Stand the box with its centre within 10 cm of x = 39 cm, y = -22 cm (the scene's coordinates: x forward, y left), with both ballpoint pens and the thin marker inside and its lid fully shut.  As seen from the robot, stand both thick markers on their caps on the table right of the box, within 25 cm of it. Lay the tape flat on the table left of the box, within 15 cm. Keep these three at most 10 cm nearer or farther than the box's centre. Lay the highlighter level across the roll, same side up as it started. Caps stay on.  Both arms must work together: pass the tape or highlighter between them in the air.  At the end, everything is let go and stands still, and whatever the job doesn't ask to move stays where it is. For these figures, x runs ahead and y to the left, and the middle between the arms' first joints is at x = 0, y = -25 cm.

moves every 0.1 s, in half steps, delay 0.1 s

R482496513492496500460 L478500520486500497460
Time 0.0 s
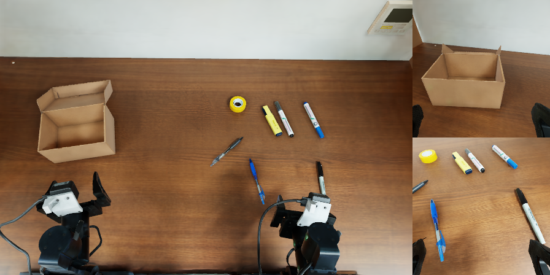C565 R562681290513551585598504482095 L423665302478513597597497522095

R465492527484490499460 L457498542472502495460
R475486523489494500465 L469490537476506496470
R481464529494500500483 L481460546484516496489
R472452537494498500492 L472450554483516497495
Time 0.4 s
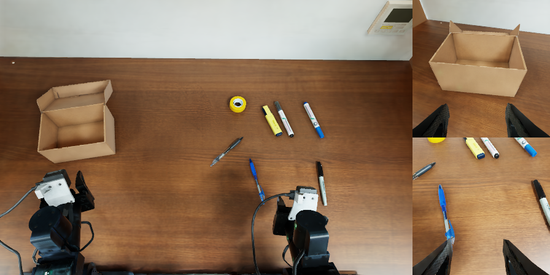C565 R557685292507561579599501490043 L416672306475531591596497528048

R458452546489494500500 L453450566473512496500
R458456549489494500500 L450452571472514498500
R457454550490494502500 L450458571472514498500
R453454552490494502500 L446460570473514499500
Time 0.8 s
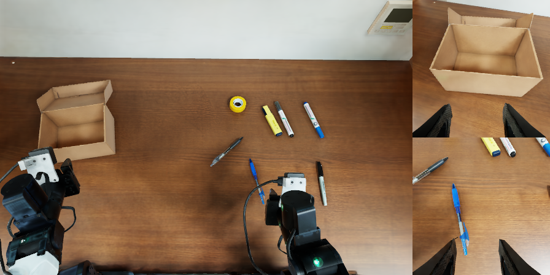C565 R550682297503570571600499497039 L408671314479552583596497526045

R451452553490492502500 L441472569473512499500
R450456552489492503500 L439474572475512500500
R450458549487490502500 L437484570472510500500
R444460549487488504500 L434488570472510500500
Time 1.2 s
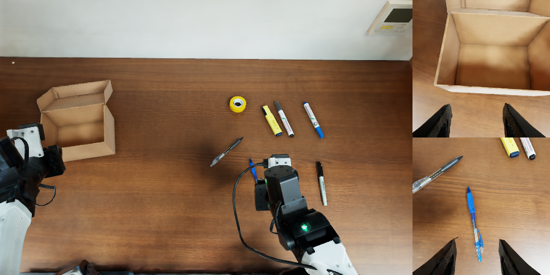C565 R543680303500579561600496504039 L399673323487572568597496523045

R457464539494492506500 L448480553484508504500
R458468534494492506500 L451480550489506506500
R461470529493492504500 L455482543487506504500
R458468534494492506500 L448486547486504503500
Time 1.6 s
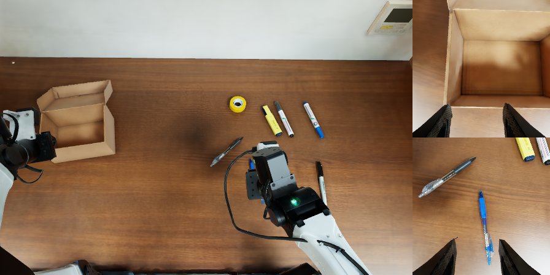C565 R537677308498584554600496509039 L393675330491583556598497520045

R466470529497494506500 L455484535492502506500
R469474526497494506500 L458482532493502507500
R472474523499494504500 L461482529494502506500
R472474523500494506500 L461484532494500506500
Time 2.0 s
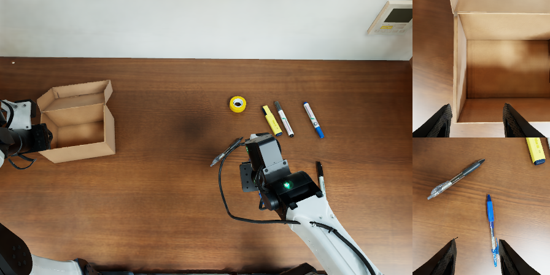C565 R534676311496587549599497512039 L389676334494588548598497519045

R473476522501494504500 L464486526496500507500
R476478519501494504500 L468484522499500507500
R476478519500494503500 L468484522497500506500
R476476519500494503500 L468486522497500506500
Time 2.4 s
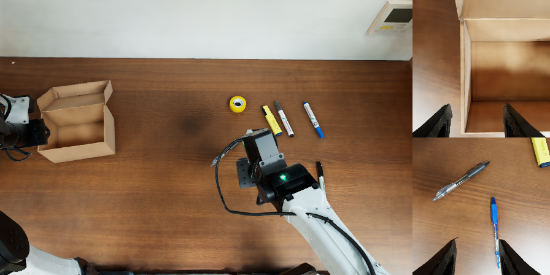C565 R532675312495588547599498513039 L387677336494590543598497519045

R475476520500494503500 L466488523497500506500
R480478517503494503500 L471486519
R483480514504496504500 L473484516502500507500
R485480513506496503500 L476482513504500507500
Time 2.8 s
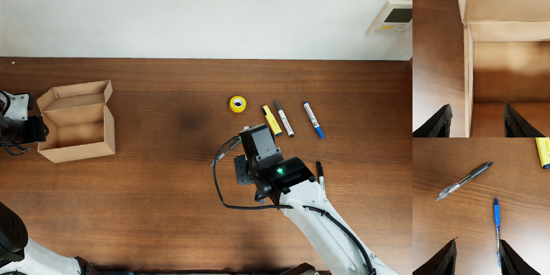C565 R531675313495589545599498515039 L385678337495592540598497519045

R486480514506496503500 L478482512503500506500
R486480514506498503500 L479482510503500506500
R490486510 L479482513504500507500
R494492506 L483486509504500504500
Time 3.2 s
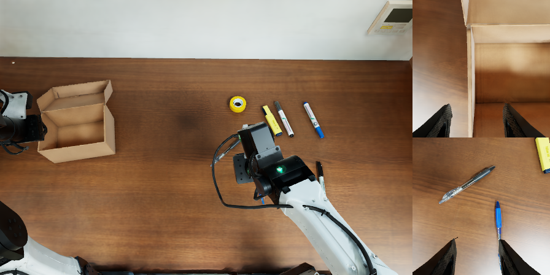C565 R529673314494588546599499516039 L384676338494591540598498518045

R497496503 L492494506
R499498504 L496496504
L499498504
hold
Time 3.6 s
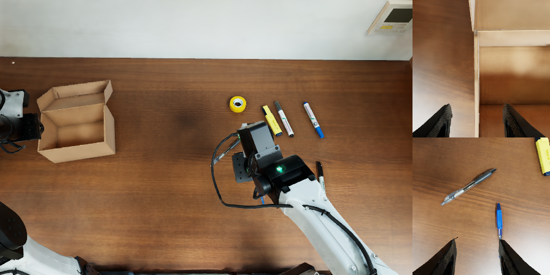C565 R529673314493588547599499516039 L383675339493591541598499519045

hold
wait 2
R494508511496514501500 L499508504
R489518520492528503500 L497514509
R486528526489540506500 L497522511
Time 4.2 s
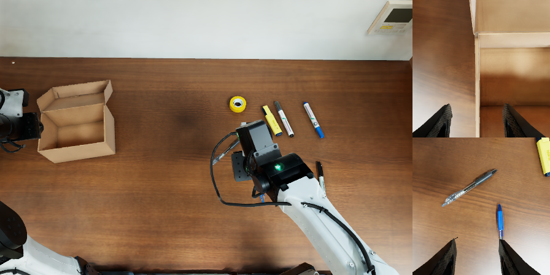C565 R528673316493589546599500515039 L382676339493591542598500518045

R492530526487548504500 L499526510
R495530526487554504500 L500524508
R496528527489556503500 L502526510
R497528525490556504500 L503528508
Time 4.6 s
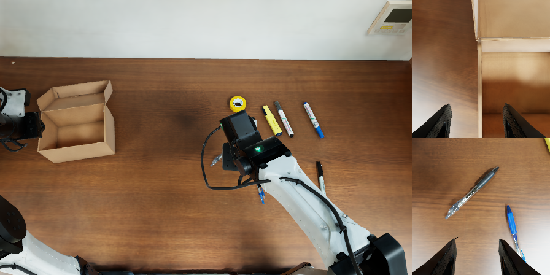C565 R524678321499592539600503495039 L381679342492590542598500518045

R497528525490556504500 L503530508
R497528525489556503500 L504530507
R496530524489556503500 L507530507
R495530526490556502500 L509532506
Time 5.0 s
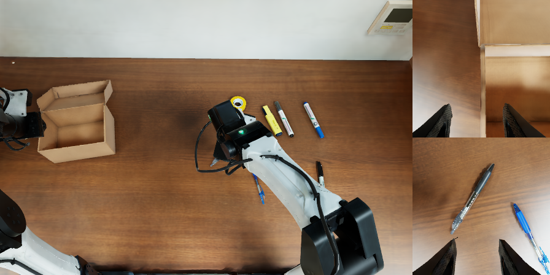C565 R521683326506595532595504471039 L380682344492590543598500519045

R496530524490556502500 L509532506
R496528524490552502500 L509534503
R497526520492548500500 L510534501
R499522516494540500500 L511530500
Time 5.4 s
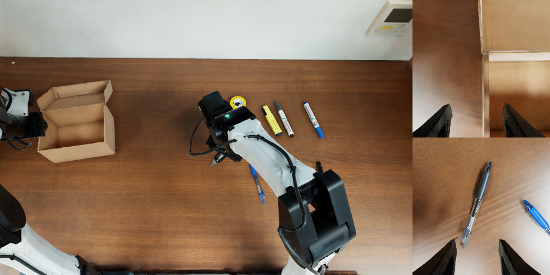C565 R519688330510597523586503448039 L379685346492590543598500519045

R500518511494536500500 L511530500
R504516507493530499500 L513532498
R503516506493526499500 L513532498
R504516504496522499500 L514532500
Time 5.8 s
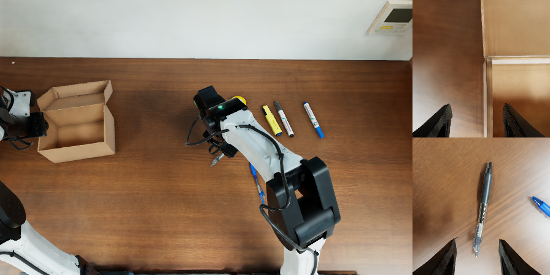C565 R517690334513597519577503436039 L378687347492590543598500519045

R506514500496520499500 L514534500494498497500
R507512498494516497500 L516534498494498497500
R508510497494512497500 L517528497494498497500
R508510497496510499500 L518522496494500497500
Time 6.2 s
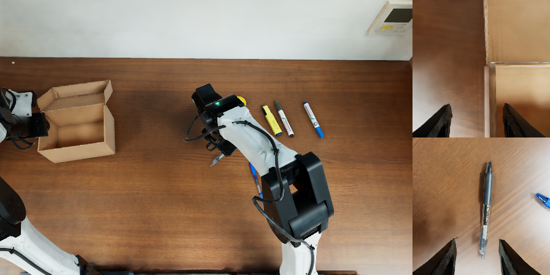C565 R516691335513598517572503430039 L378689348491590543598500519045

R510508493497508497500 L520520494496500496500
R511508494496506496500 L520520494496500496500
R513508493496506496500 L518518493
R511508494496504496500 L518520493494500497500
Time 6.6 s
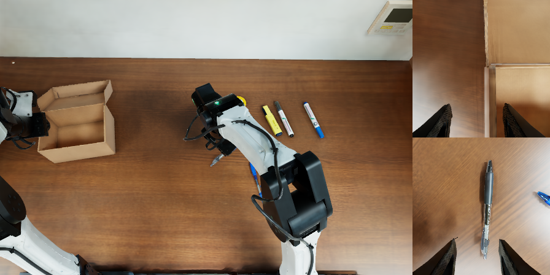C565 R516691335513598517570503429039 L378690348491590543598500519045

R511506494 L517518491494498497500
R510504496 L511516491
R507502498 L506510494
R506502500 L501504496
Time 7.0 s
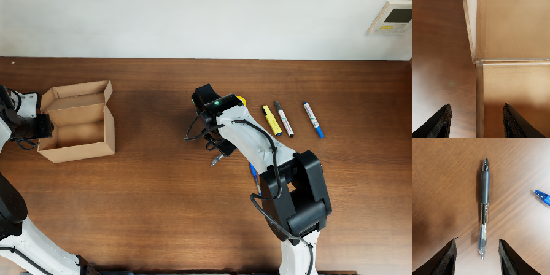C565 R516692334514598515570501428039 L380692348492591542598500519045

R504502499
hold
hold
hold
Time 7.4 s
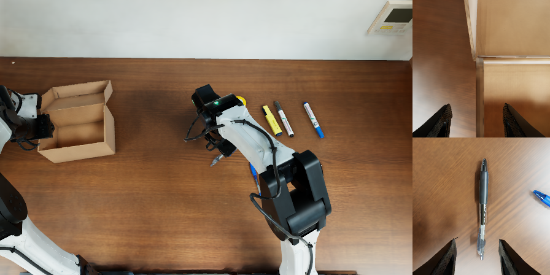C565 R517692334515598515570501428039 L380692347492591541598499519045

hold
L500500500500502500460
L500500500500502500460
L500500500500502500477
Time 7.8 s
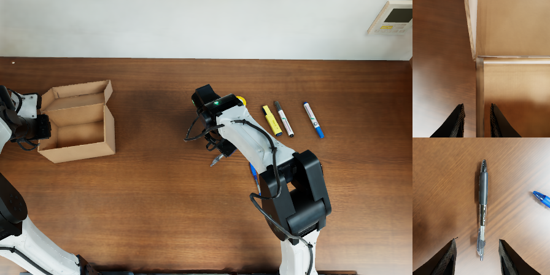C565 R517692334515598515570500428039 L380692347492591541598499519015

L500500500500500500494
L499500499500500500495
L499500499500500500495
R503506500 L516476496500502500495
R504512499 L532450493500504500495
R506516497 L544428492500506500495
R506520497 L565428494504508501495
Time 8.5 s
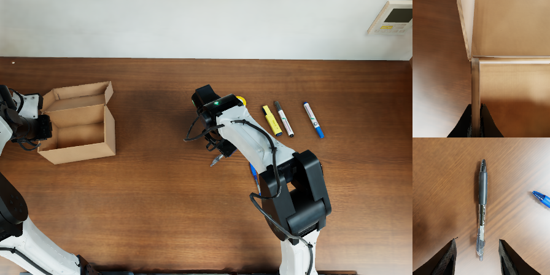C565 R517692334515598515570500428039 L383692345494592538598499518006

R506520500 L572432503513508504495
R507522498 L582438499514506503495
R510524498 L583454495513502501495
R510524498 L582464493513500501495
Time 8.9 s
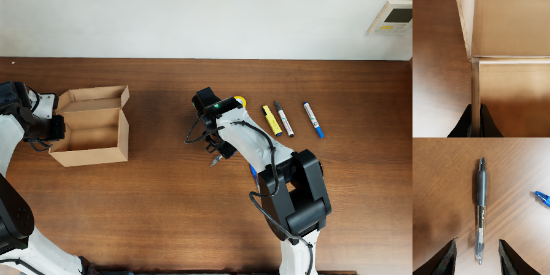C565 R517694334515598515570500428039 L396687343496593537599500512006

R510524501 L581468492511500500495
R508520500 L552466498510498501495
R508522500 L551464499511498500495
R508526500 L559466496513498501495
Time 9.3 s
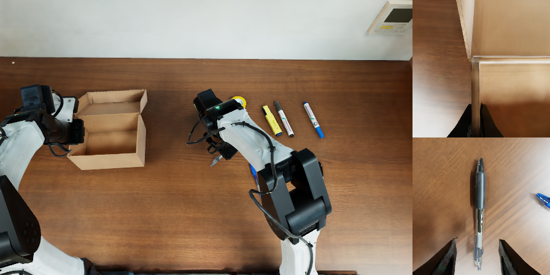C565 R518696334515598515569501428039 L408688341497593537600500509006

R508528500 L579468493511500500495
R508524497 L557466499511500500495
R507522498 L552466501513498498495
R507524501 L561468498513498498495
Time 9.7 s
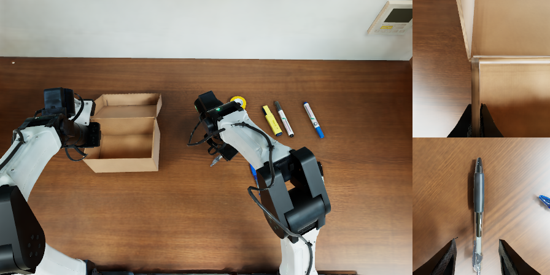C565 R518698334515598515569501427039 L420688339498593537600500505006

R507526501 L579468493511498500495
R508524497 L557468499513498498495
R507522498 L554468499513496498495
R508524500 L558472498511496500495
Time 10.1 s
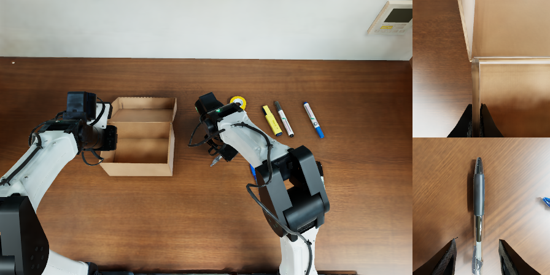C565 R518700334515598515569501427039 L431688337499593537600500502006

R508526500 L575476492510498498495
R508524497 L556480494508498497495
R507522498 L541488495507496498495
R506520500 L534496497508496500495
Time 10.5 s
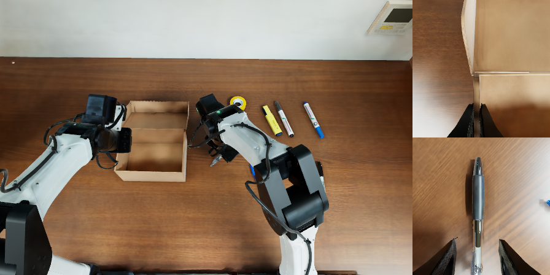C565 R519702334515598515569501427039 L441688335500592539600500501006

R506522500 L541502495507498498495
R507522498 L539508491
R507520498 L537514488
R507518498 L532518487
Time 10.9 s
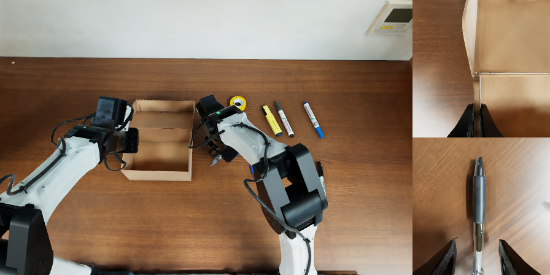C565 R519704335515598515569501427039 L446687336498590543600501501006

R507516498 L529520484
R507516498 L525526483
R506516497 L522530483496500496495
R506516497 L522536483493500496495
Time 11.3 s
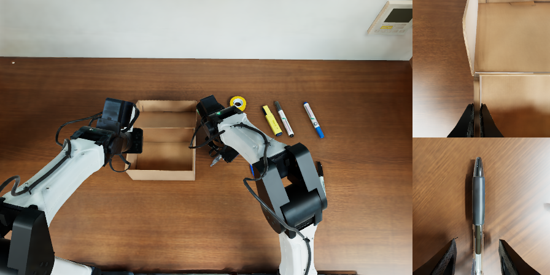C565 R519704335515598515569501427039 L448687336497589545600502502006

R506516497 L524538481493500496495
R506514497 L522538480491500497495
R504514499 L520538477490500496495
R504514499 L517538477489500494495
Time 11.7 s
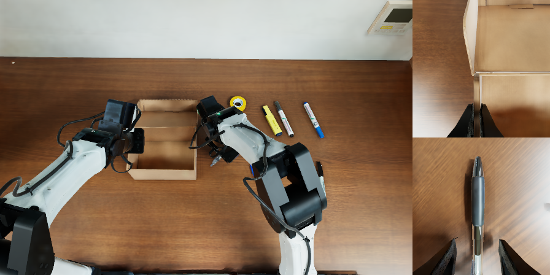C565 R519705335515598515569501428039 L449687337497588547600502502006

R504510499 L517538477487502496495
R504506499 L517540477487502496495
L517538477487502496495
L517538477487502496495
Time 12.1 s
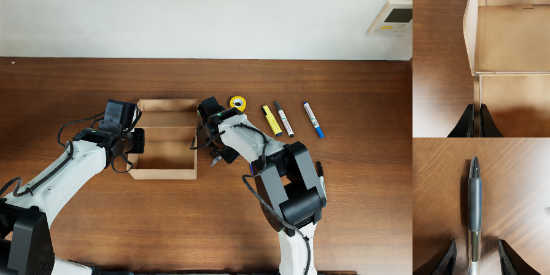C565 R520706334515598514570500428039 L449687337497588547600502503006

L517538477487502496495
L517538477489502497495
L517538477489502497495
L517538477487502496495
L517538477487502496495
L517538477487502496495
L500500500500500500495
R500500500
hold
L504502499
R500500500500500500461 L504502499499500499535
R500500500500500500461 L504502499499500499535
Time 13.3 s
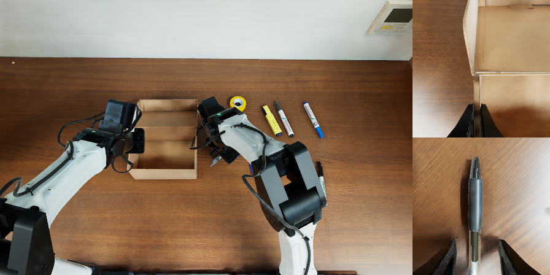C565 R520706335515598515570500428026 L449687337497588547600502503012

R503500494499500499486 L503500500499500499522
R503500494499500499492
R503500494497500497492
R503500494499500499492
